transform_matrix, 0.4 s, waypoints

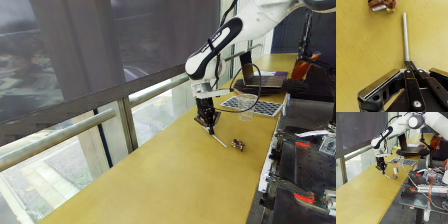R 608 -52 15, -40 28 -87, 57 82 0, 4. Camera 334 585 428, 58 -71 -40, -80 -59 -9
matrix: -0.712 0.574 -0.404 0.608 0.500 0.819 0.282 -0.052 0.493 -0.001 -0.870 0.015; gripper: 0.004

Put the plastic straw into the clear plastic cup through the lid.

matrix: -0.502 0.796 -0.338 0.584 0.830 0.553 0.070 -0.099 0.242 -0.245 -0.939 0.133; gripper: 0.000
